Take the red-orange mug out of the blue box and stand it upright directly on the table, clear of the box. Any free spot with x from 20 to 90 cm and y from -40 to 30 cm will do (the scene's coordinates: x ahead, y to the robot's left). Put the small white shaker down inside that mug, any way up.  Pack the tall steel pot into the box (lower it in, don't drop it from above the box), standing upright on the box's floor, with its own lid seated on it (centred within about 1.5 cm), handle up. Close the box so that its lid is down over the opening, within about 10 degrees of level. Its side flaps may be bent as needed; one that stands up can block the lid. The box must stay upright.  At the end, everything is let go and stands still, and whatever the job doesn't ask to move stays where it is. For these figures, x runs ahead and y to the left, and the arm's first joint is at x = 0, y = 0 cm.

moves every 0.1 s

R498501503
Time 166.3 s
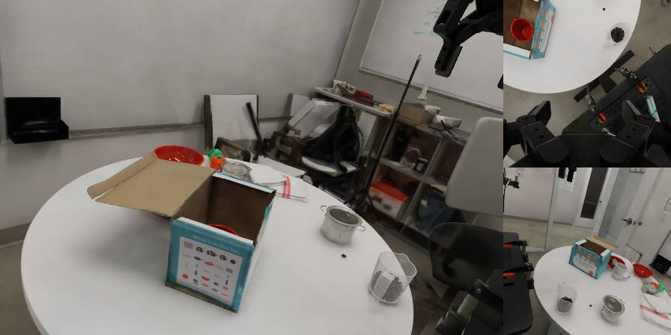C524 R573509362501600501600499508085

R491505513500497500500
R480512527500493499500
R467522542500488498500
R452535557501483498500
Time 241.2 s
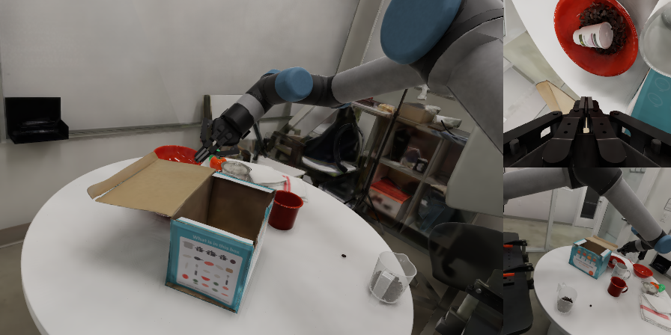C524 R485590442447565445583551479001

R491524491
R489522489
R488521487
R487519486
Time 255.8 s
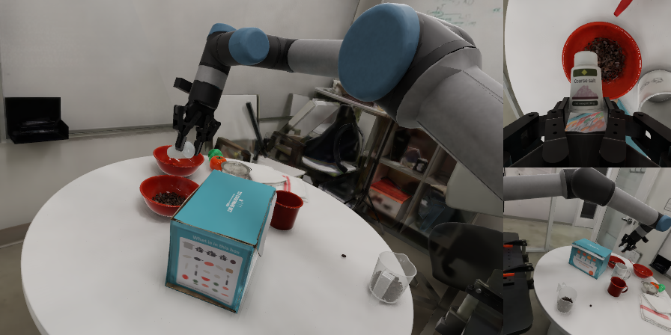C524 R477587447488592462573534559039

R570495514485531489490
R595492515480542486490
R614489511475551482490
R626486503471557480490
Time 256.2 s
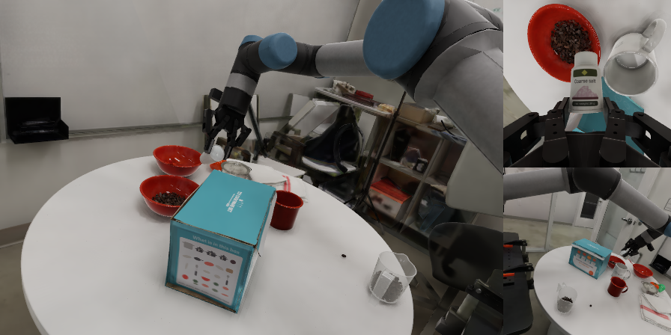C524 R495587450485587453589532533039

R599487499477545484490
R599485492475545483490
R595484485475544483490
R592483481474544483490
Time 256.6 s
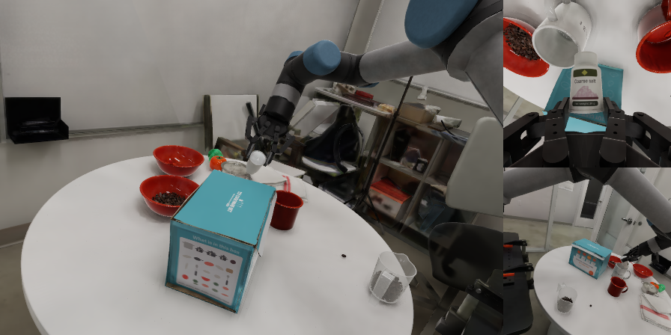C524 R521585450477579443597520488039

R583484478476540485490
R564486481481531488490
R542489486487521492490
R524492492492512495490
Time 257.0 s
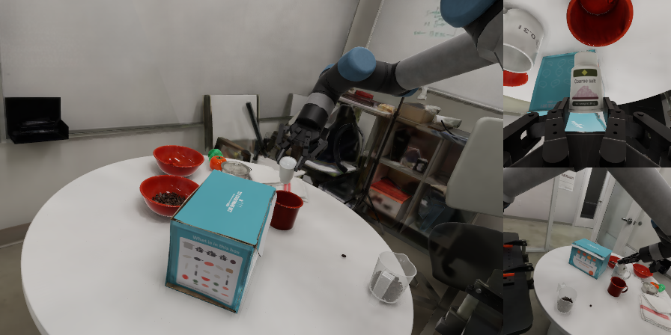C524 R541583445467570437589502455039

R512493496496507498490
R505494498498503499490
R502495499
R501495500
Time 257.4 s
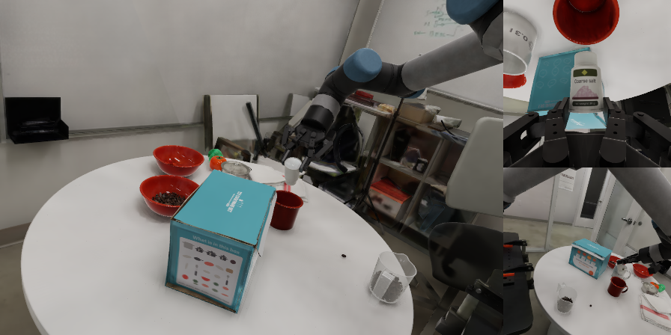C524 R543582445465569437588500452039

R500496500
R500497500
hold
hold
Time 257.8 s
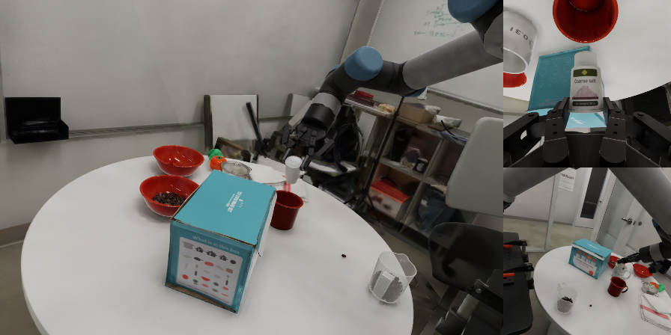C524 R543581445465569437587500452039

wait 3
R500507501
R500513501
R500519501
R500524501
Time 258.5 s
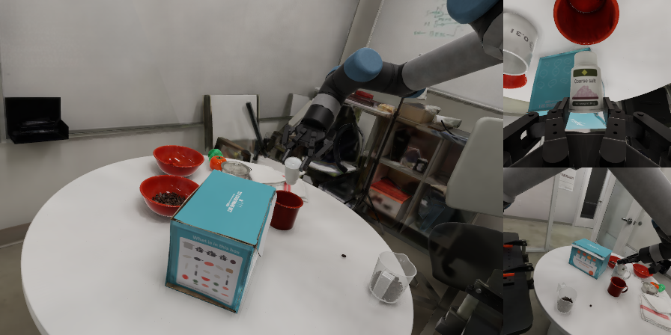C524 R543582445465569437587500452039

R500526501
R501528501
R501528501
R502529501
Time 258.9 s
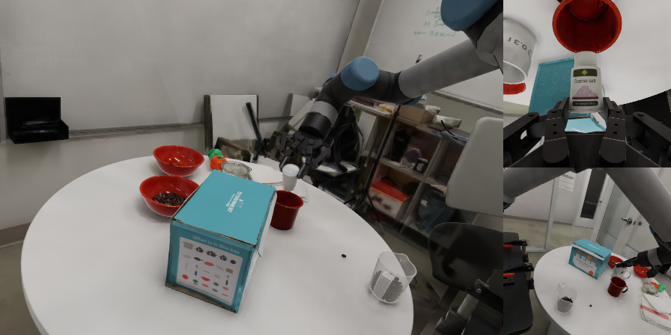C524 R543588445465570437587500451039

R502529502
R503529503
R504529505
R505528507
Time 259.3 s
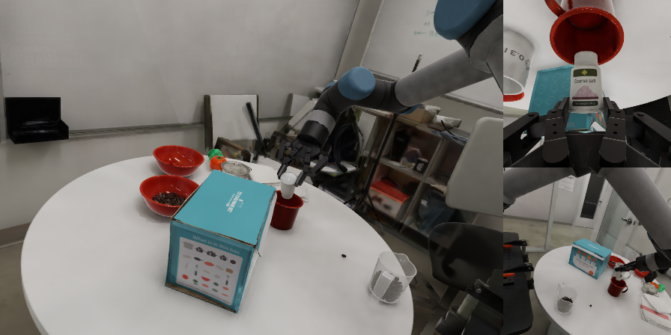C524 R543594446465569437587500451039

R505527508
R506527508
R506527508
R506527509
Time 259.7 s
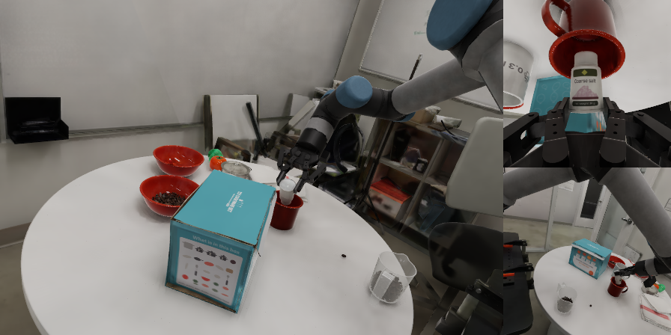C524 R544599448465569437587500451039

R506527509
R506527509
R505525508
R505523507
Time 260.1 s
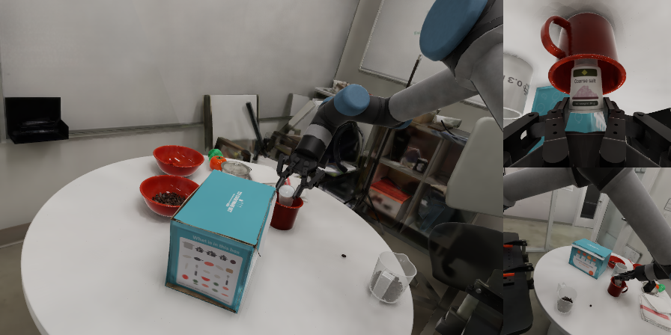C524 R545604449465569437587500451039

R504518505
R503514504
R503510503
R502508502
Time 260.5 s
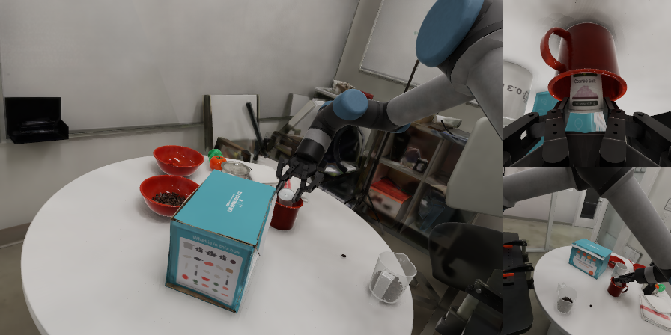C524 R546607451465569437587500451039

R502506501
R502505501
R502505501500500500514
R501504500500500500512
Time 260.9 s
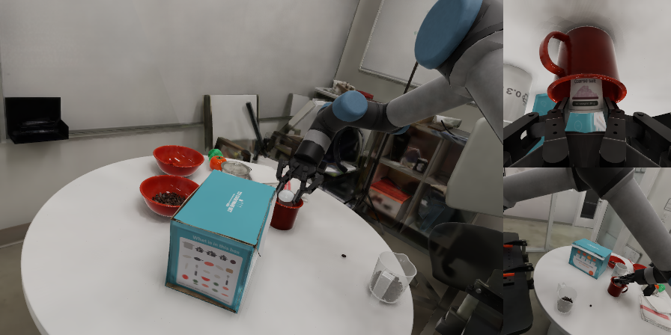C524 R546608451465569437587500451039

R501502500500500500512
R500501500500500500512
R501494501500500500511
R501489503
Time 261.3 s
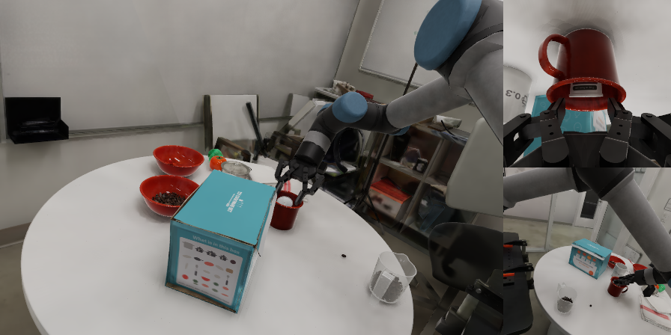C524 R546609451465569437587500451051

R502484504
R503479506
R502476506
R502474505
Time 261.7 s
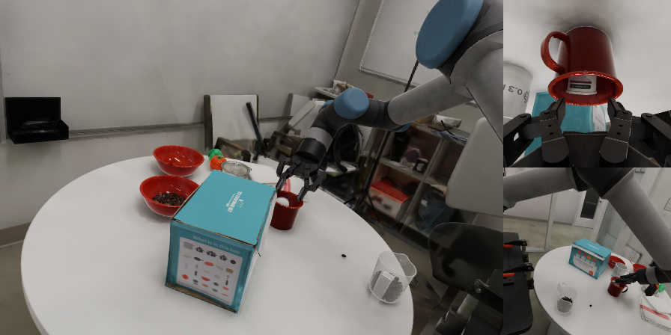C524 R547606452465569437587500451051

R501473504501500500534
R501472503501500500534
R500472502501500500534
R500471502501500500534
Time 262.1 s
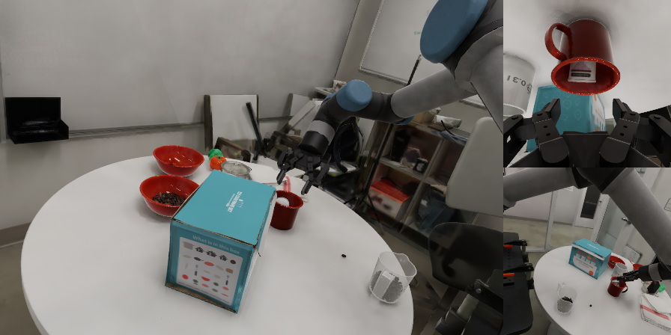C524 R547601453465569437587500452070

R500471501500500500522
R500471501500500500507
R499471501
R499471501
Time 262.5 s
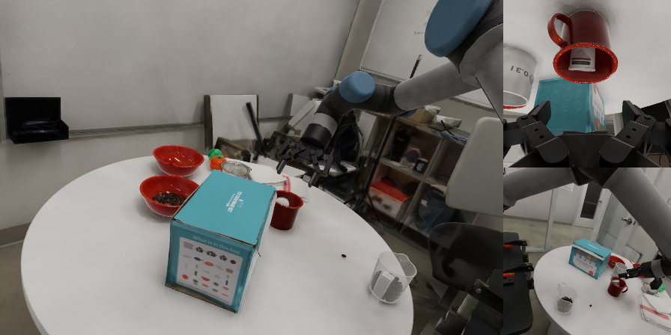C524 R547596453465569437587499452085

R499477501
R499482501
R499487501
R499490500
